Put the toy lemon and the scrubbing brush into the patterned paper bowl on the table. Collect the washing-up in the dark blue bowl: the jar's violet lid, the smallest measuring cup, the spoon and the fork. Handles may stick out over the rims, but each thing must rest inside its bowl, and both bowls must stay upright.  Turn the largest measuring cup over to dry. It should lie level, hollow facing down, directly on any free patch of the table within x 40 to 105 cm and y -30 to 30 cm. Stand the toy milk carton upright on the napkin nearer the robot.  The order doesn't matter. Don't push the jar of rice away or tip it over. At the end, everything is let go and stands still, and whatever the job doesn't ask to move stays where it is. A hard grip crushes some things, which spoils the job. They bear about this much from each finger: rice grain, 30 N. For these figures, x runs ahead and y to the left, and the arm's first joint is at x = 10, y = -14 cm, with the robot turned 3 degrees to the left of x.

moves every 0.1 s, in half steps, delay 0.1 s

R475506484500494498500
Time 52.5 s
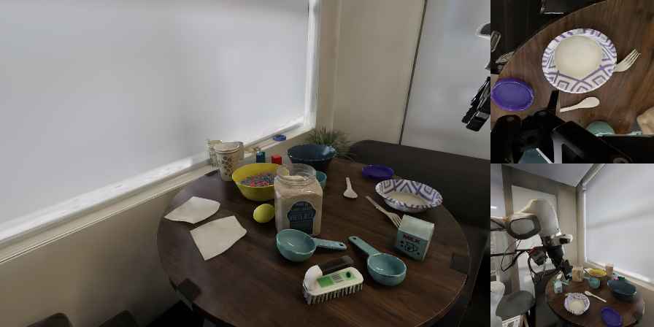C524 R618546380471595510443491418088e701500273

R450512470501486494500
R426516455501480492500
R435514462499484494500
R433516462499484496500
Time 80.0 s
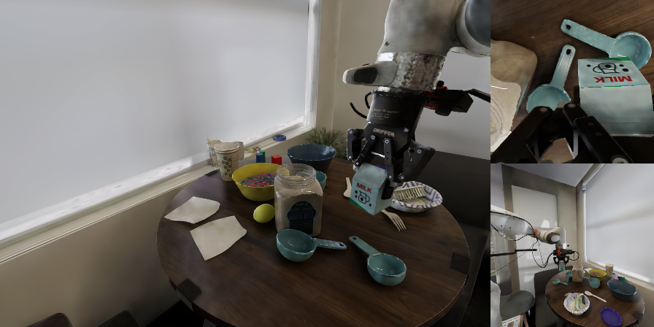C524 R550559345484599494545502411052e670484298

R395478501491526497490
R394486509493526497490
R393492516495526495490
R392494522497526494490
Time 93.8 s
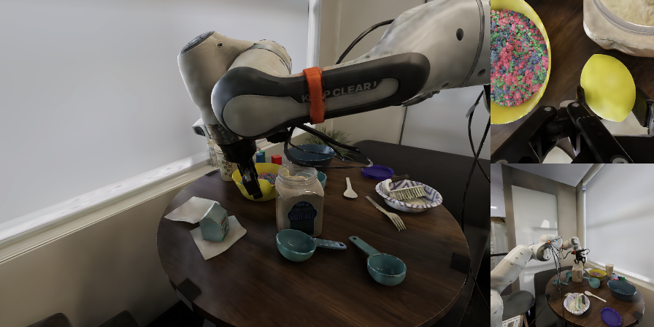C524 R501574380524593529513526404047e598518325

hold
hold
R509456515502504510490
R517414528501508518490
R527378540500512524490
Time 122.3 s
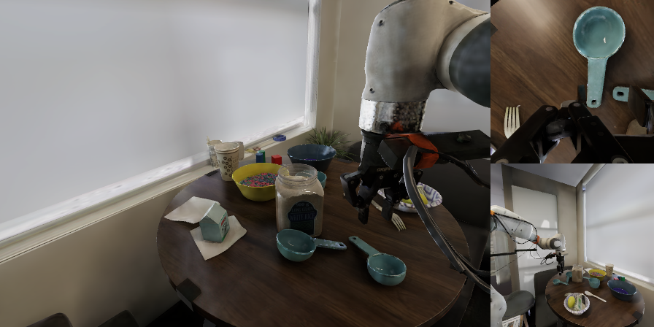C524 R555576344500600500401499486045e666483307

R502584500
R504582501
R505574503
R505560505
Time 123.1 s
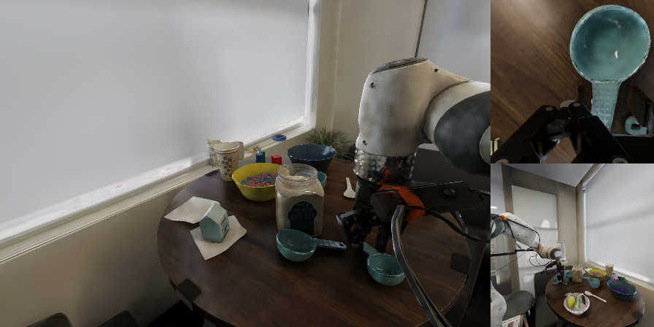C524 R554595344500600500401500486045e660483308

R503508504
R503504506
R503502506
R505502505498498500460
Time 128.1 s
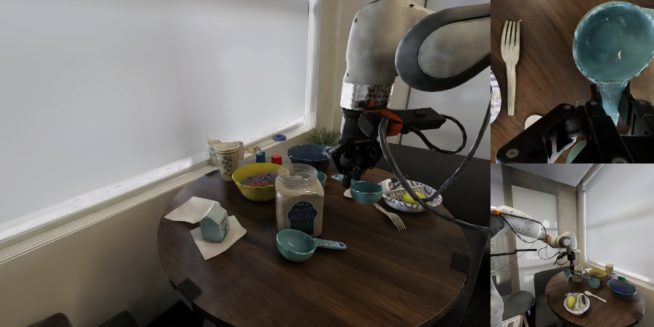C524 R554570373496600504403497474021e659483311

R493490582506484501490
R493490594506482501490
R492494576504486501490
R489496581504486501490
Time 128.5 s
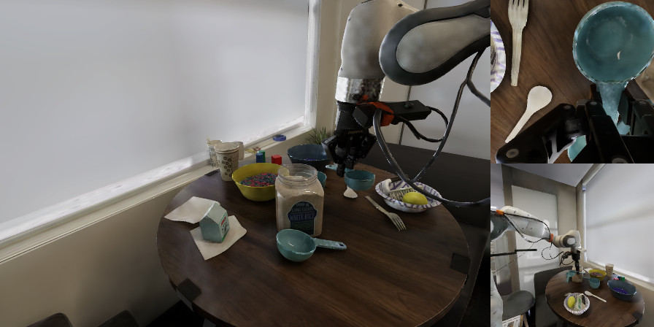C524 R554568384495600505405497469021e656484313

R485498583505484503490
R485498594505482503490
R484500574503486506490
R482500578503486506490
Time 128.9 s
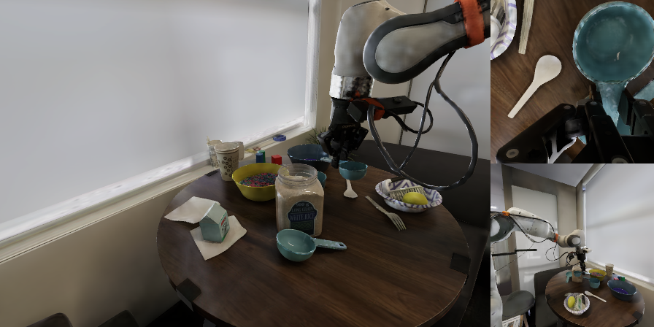C524 R555568397495600508407498463021e650485316

R479500584503486508490
R477498597505484507490
R480500578505486507490
R479500582505486507490
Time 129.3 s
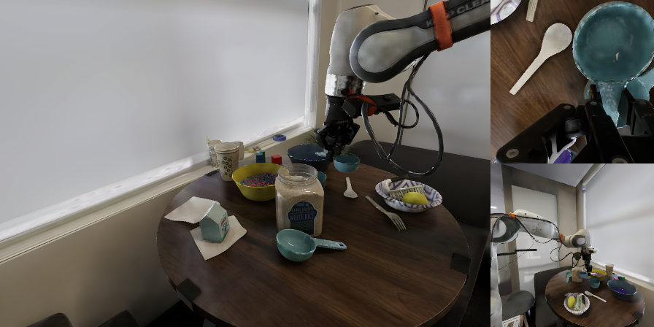C524 R555568407494599508409498459021e646486319

R478500587505486507490
R478500599506484509490
R481500580505486507490
R481504584505486507490
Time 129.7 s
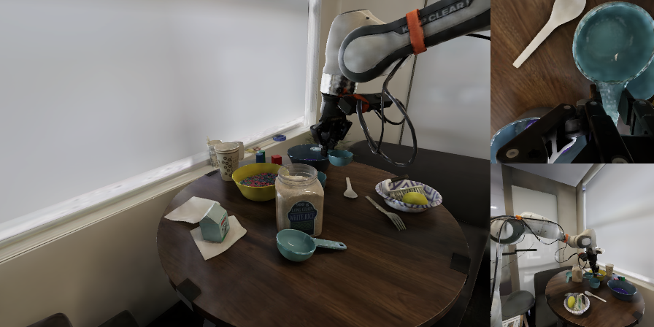C524 R554568419492599509411497454021e640489324

R478504589507486507490
R478504601507484507490
R481504582507486507490
R482508586507486507490
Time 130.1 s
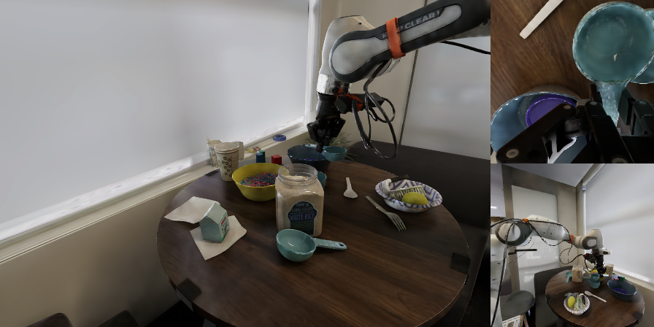C524 R553570429490599510414497450021e635492328

R480510590507486507490
R480510603509484507490
R481506584507486507490
R480510588509486507490
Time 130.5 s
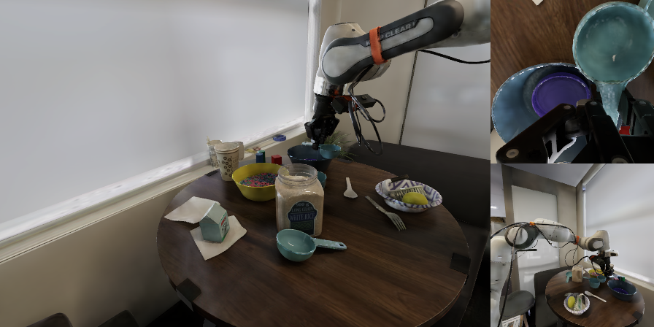C524 R553572440488599511416496445021e630496334

R478510591509484507490
R478510599509484507490
R478524599507484507490
R479532593507486505490
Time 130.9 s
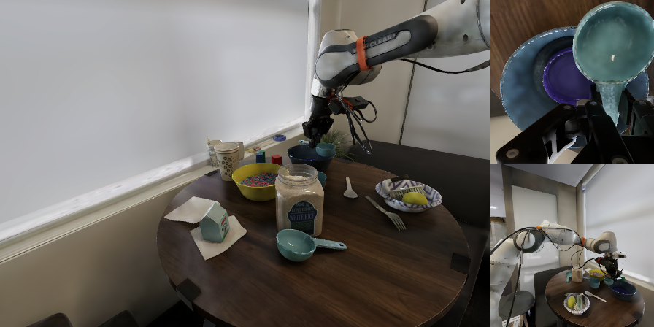C524 R553575453485598513420496440021e626502342

R481528570507488503490
R479532546505490503490
R478530528505492503490
R481528517505492505490
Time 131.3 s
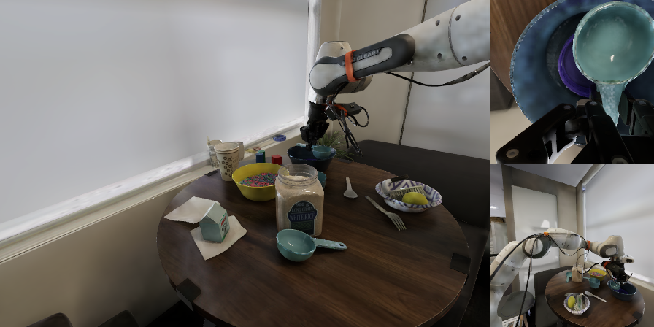C524 R552582461486598513422497438021e623508348

R482518515505494505490
R486514514505494505490
R488512512505496505490
R490510512505496507490
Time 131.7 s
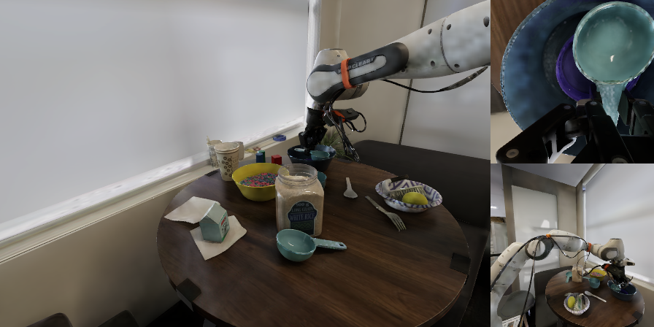C524 R551585461486598512422497437021e622510349

R490512512505496507490
R489510510505496505490
R491510508505496505490
R491512506507496505490
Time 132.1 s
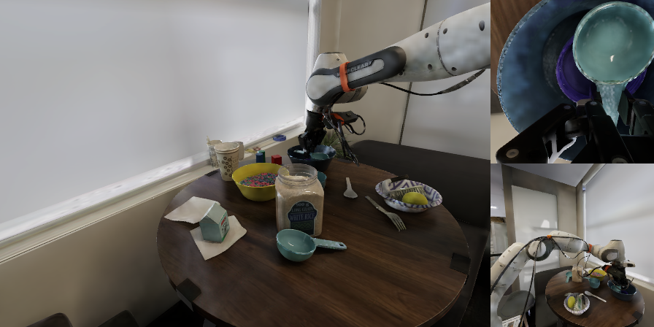C524 R551588462486598512422496437021e621511350

R491508506507496505490
R493504505505496505490
R494500503505494505490
R492498503505494505490
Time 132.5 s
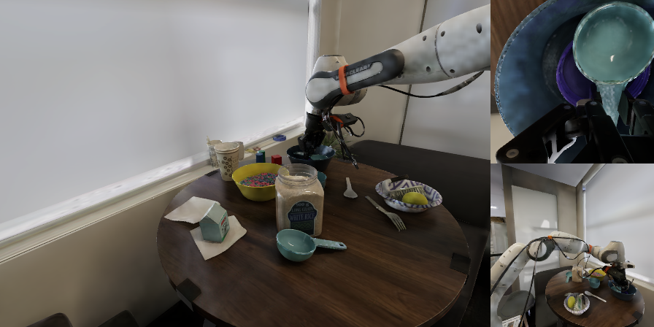C524 R551589462486598513422497437021e621511350

R492498503505496505490
R492498503505496505515
R496498503505496505515
R498498498503498504515
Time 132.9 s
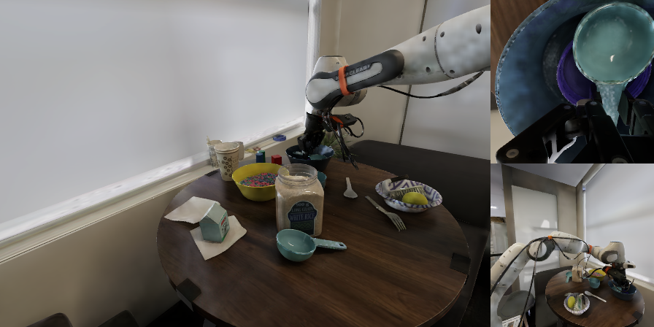C524 R550589463484598514423497436022e621511350

R501498496500498502514
R503496491500500500506
R503494493
R501492494
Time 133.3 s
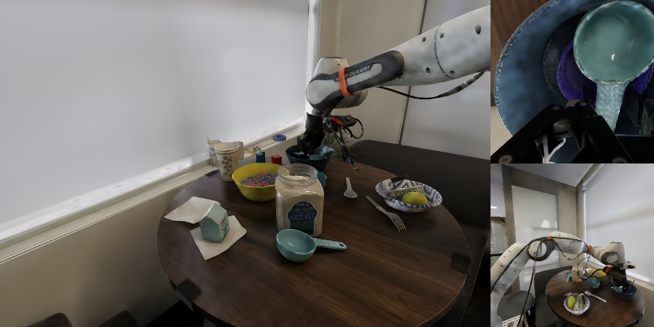C524 R550590463483597515424496436036e621511350

R501494496
hold
hold
R502504502
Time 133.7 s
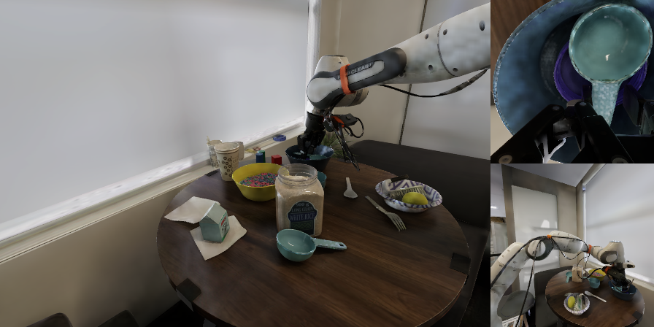C524 R550588462482597515424496435036e622510349

R502502502
hold
hold
hold
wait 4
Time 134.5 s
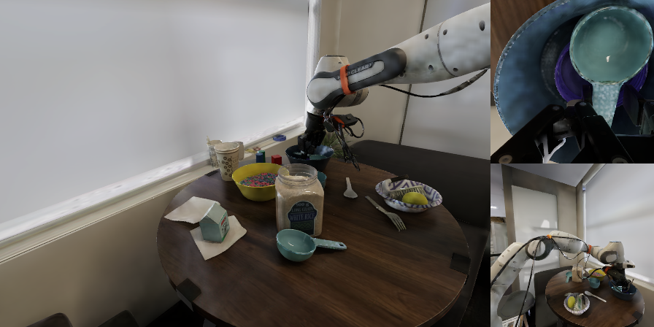C524 R550589462483597515424496436036e622510349

hold
R508470489
R518440475500504500500
R526428449500508500500
R534428422498512498500
R538442409498512498500
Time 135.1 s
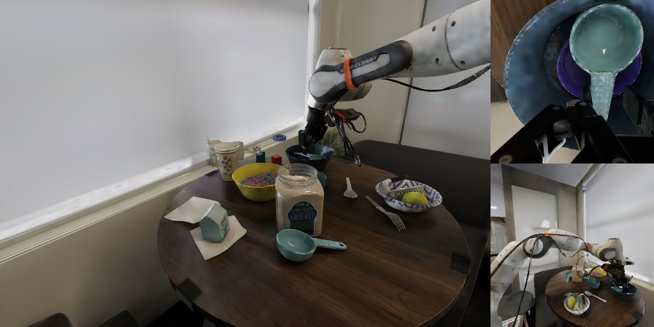C524 R551582461483597517422497438036e623507346

R540458398496512499500
R541468394498514498500
R543472394498516500500
R541474394500516502500
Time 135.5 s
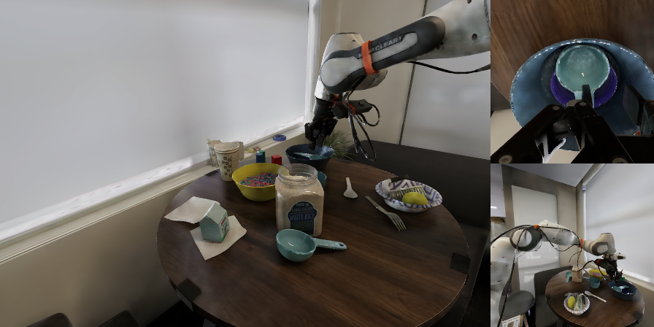C524 R556574447486597518417498444036e631496335

R541476392502516502500
R541478394502516502500
R541484392503516504505
R541488392503516504505
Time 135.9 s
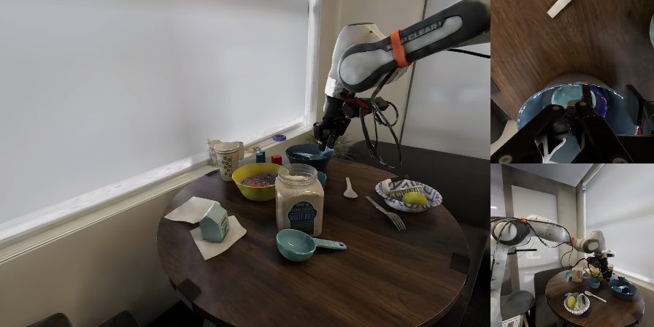C524 R560571435488597519413499451037e639490327

R541490394503516504500
R539492392503516504500
R537492395503516504500
R535492395505514503500
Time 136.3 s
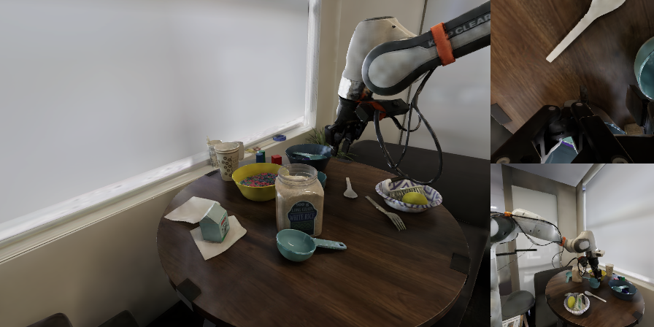C524 R566571419491597520408500460042e652485318

R526492425505510505500
R526492425505510505500
R530492424505512503500
R532494414505516503500
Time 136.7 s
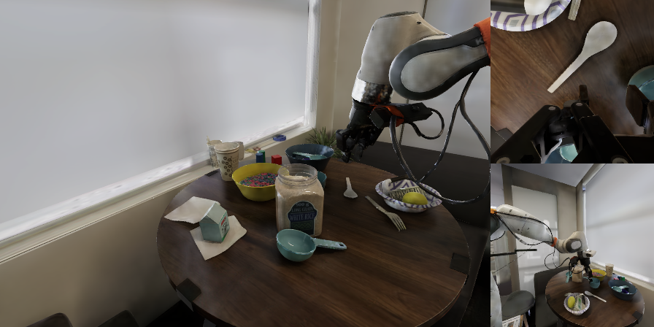C524 R570571407492597521406500465042e662483312

R526492435505512503500
R529494432505512503500
R533496430504514501500
R537500419504516501500
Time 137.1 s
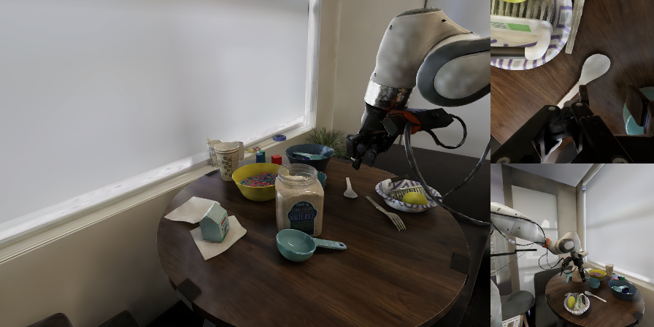C524 R572572397492597523404499470042e669483308

R542504410506516499500
R546506409506518499500
R547504415506518499500
R543500438504514499500
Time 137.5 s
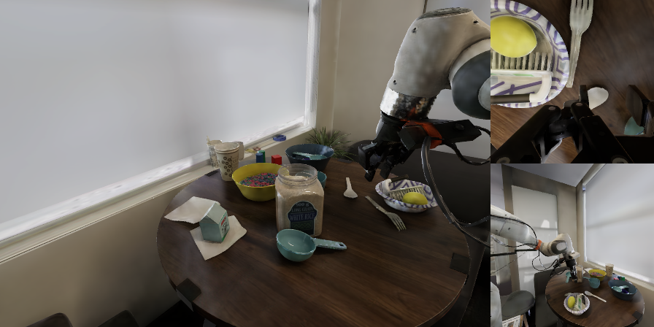C524 R576574383493597524403499478042e677484302

R539498451504512499500
R536496460504510497500
R531496465504510497500
R528496471506510497500
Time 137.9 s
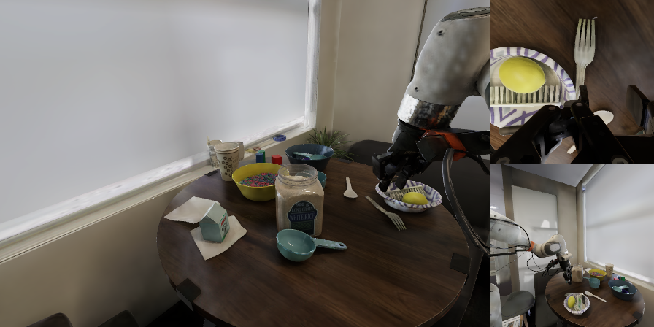C524 R579576374494597524402498482042e683486298

R525494478506510497500
R523494482504508497500
R520492487504506497500
R520490489504506497500
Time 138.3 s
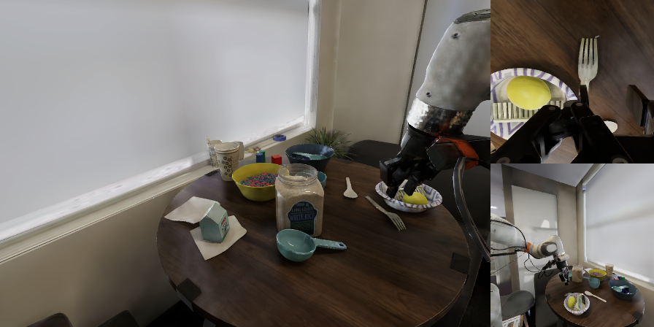C524 R581577369495597525401499485042e686487295

R518490489504506497500
R518490489504506497500
R515490493504506497500
R514488498504506497500
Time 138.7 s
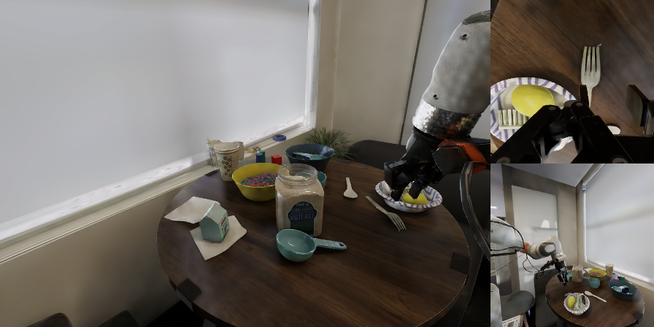C524 R582577367495597526401499487042e688488294

R511488502
R511488504
R511488506
R511488506
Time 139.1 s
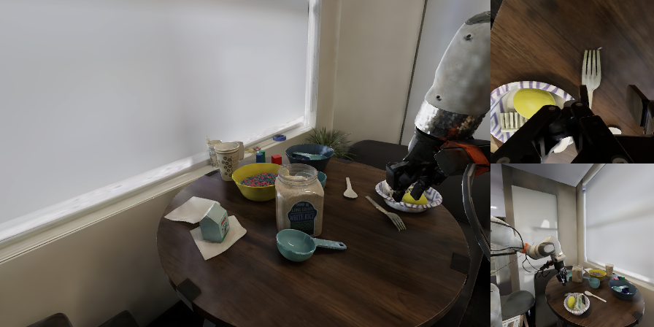C524 R583578366496596526401499488042e689488293

R507488507
R505490505
R501492504
R498496502
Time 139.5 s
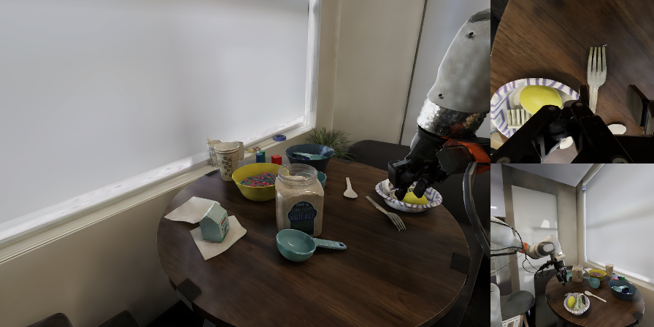C524 R584576367497596527401500489042e689488292

R496498503
R496498503
R496498503
hold
hold
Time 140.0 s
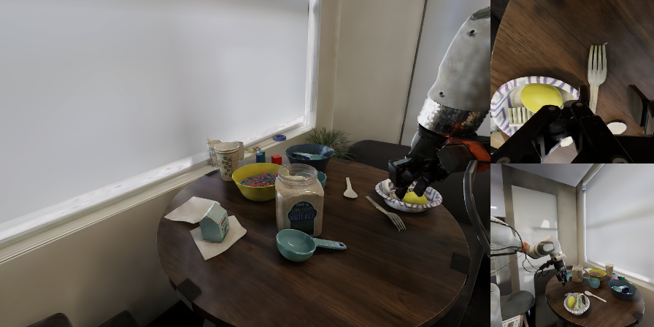C524 R584576367497596527401500489042e689488292

R496502501
R498504500
R498504500
hold
hold
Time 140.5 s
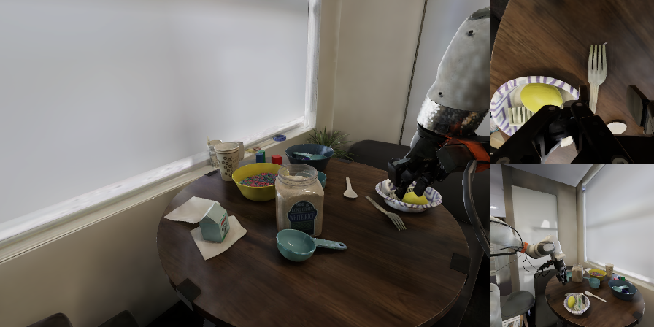C524 R584576367497596527401500489042e689488292

hold
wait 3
R497524507
R498550512
R497570519
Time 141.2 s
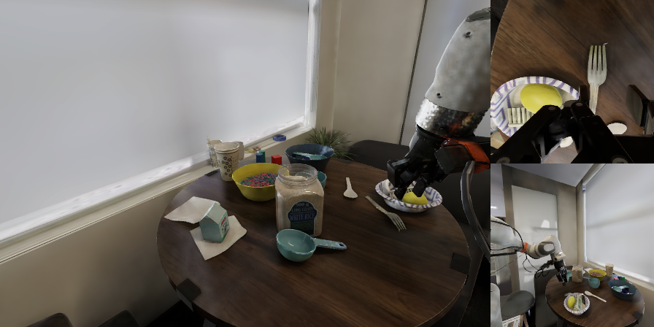C524 R584577367498596527401501489042e687488293

R496586525
R498586525
R498582523
R499568518
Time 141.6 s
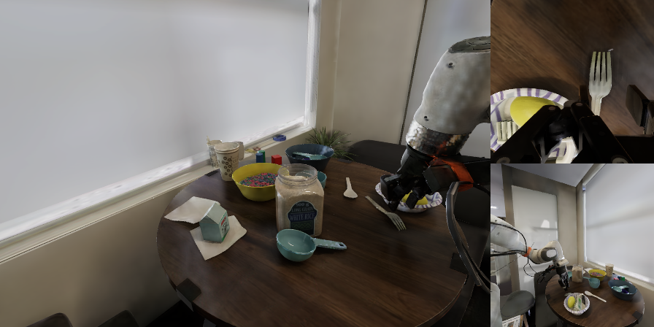C524 R583589371499596527401502489042e681486295

R501556516
R500540512
R501530508
R501520506
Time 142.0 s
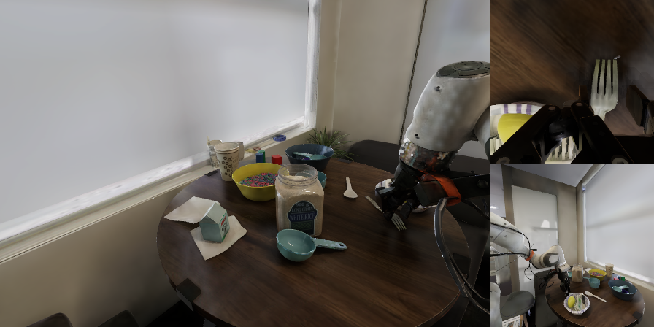C524 R583595372499596527401502489042e677484298

R503514504501500506500
R502510502501500506500
R504508501501500506500
R504508501501500506460
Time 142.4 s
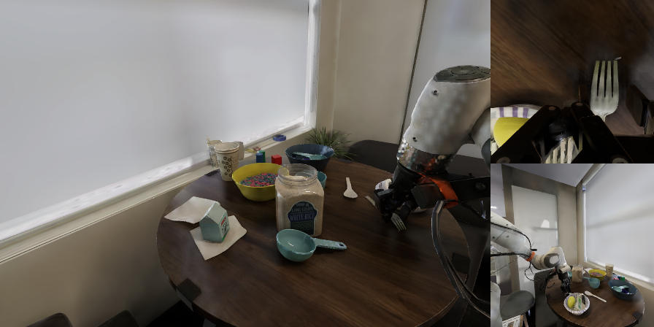C524 R583596373499596526401502489042e676484299

R504508501501500506460
R504506499501500504461
R504502499501500504471
R504502497500500502475
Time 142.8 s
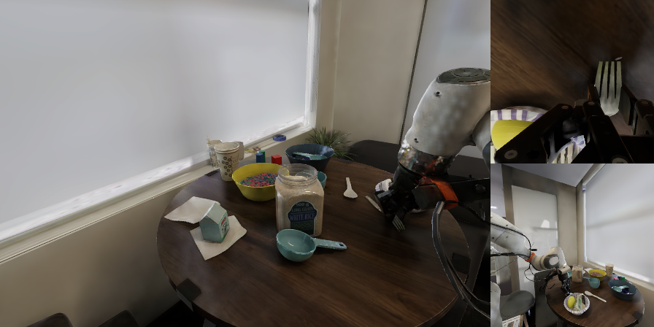C524 R583597373497596527401500489024e676484299

R504502497500500502476
R504502497500500500476
R504502497
R504502497
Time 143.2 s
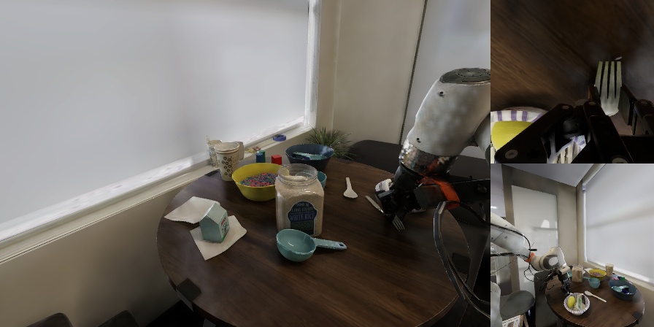C524 R583597373496596527401499489024e677484298

R504502497
R504502497
R497498496
R491496495
R489482496
R487468494
R487442494
R487418494
R487396494
R485386492
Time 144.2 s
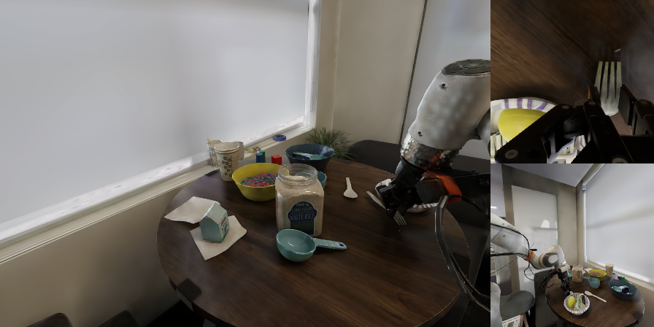C524 R583590374497596528400500490024e680485296

R486412490
R486440488496496501490
R486468486494494499490
R486482486493494497490
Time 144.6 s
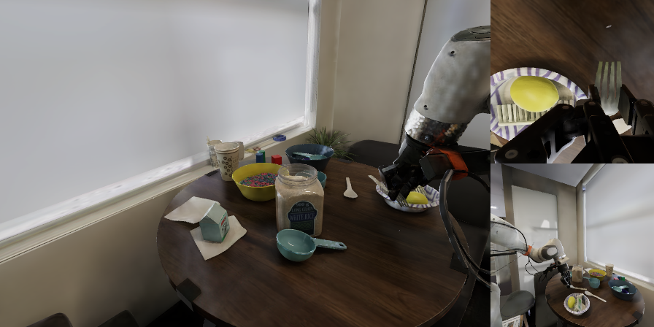C524 R583581374497595530400499491024e683486294

R486484486493494497490
R484484488494496499490
R485484492496496499490
R489490496
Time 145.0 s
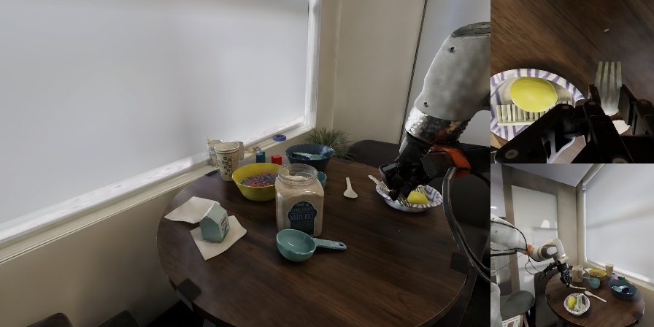C524 R582580373497596528401499490024e684486294

R494496499
R496502501
R498504502
R498504502
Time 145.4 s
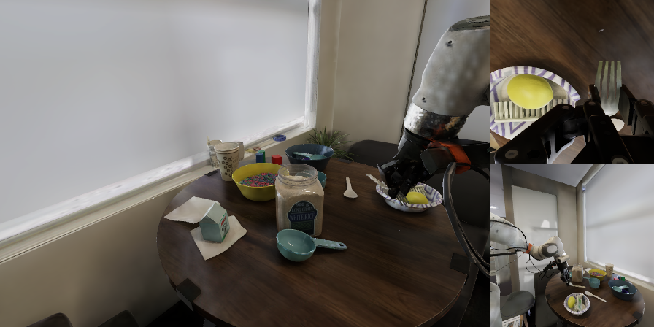C524 R581579372497596527401500489024e683486294

hold
hold
hold
hold
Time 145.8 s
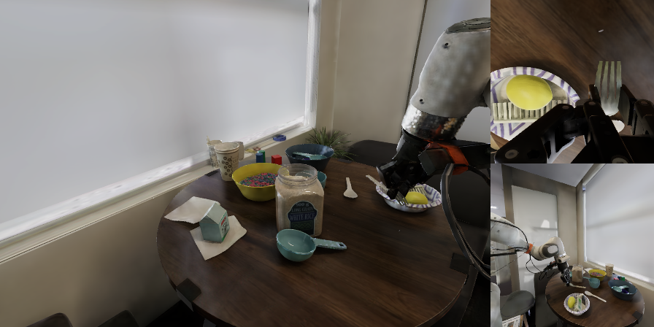C524 R581579373497596527401500489024e681486295

hold
R490496528502504502490
R479494556504508501490
R469494582506512499490
R472498576506512499490
R468502586508512499490
R465502593510514498490
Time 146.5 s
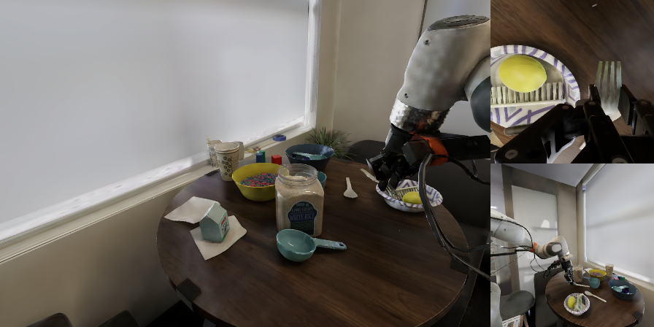C524 R578578381499596528400501493024e675484298

R460498604512516500490
R468498586510512500490
R466498589510512500490
R467498595512514498490
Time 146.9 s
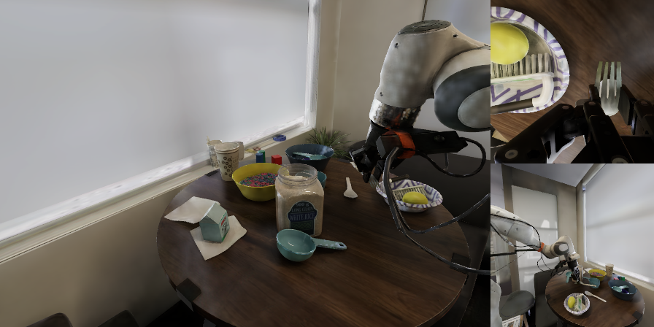C524 R573577392501595530400501498024e666483304

R462494603514516498490
R470498586512514498490
R468498588510514498490
R469498592512514498490
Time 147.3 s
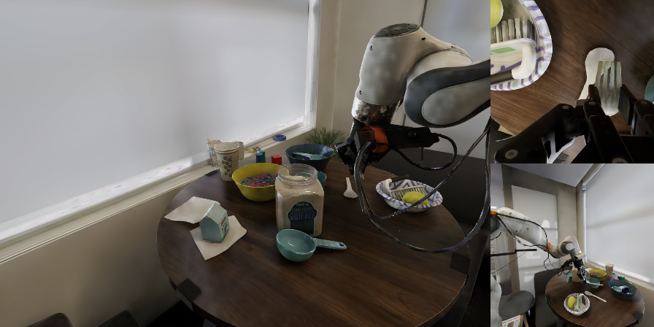C524 R568576403503595532400502504024e658483310

R466494603512516498490
R475496585512512498490
R474496587512514498490
R472494592512514496490
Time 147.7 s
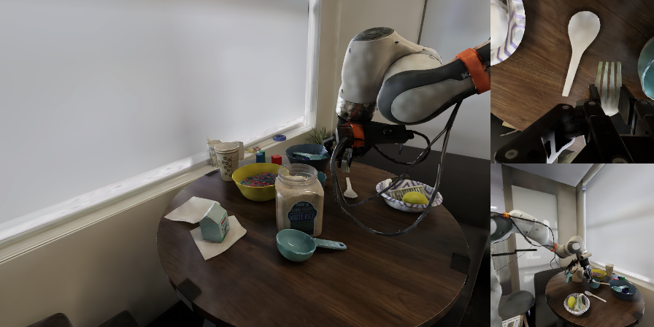C524 R564576413504594535400501509024e651485316

R470492600512516496490
R477494583510514496490
R476494587512514496490
R474494591511516494490
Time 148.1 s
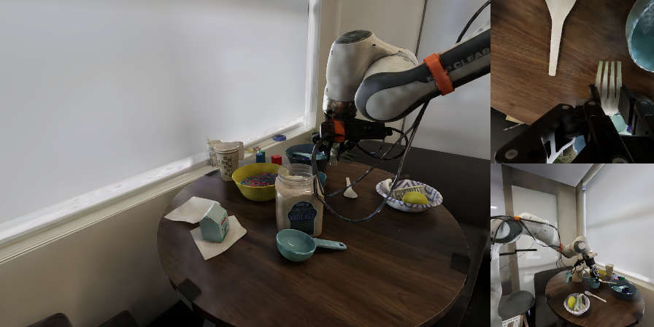C524 R560575423506593537401501514024e644487322

R472490602511518494490
R477492585510514496490
R476494589512514496490
R474496591512516496490
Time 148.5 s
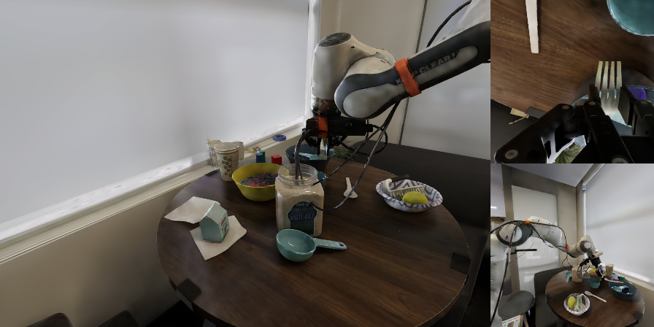C524 R556574434508592539402501519024e636491328

R470494600511518494490
R468504603511518494490
R468514601512516496490
R476516579512514496490
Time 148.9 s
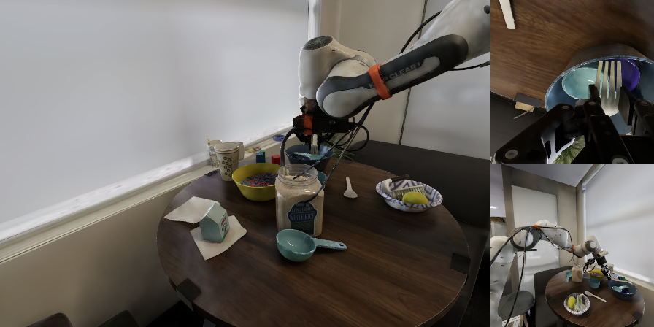C524 R551574445512590541403501525024e629497335

R487528557510510496490
R494532537508508497490
R500532526506506497490
R504520522508506497490
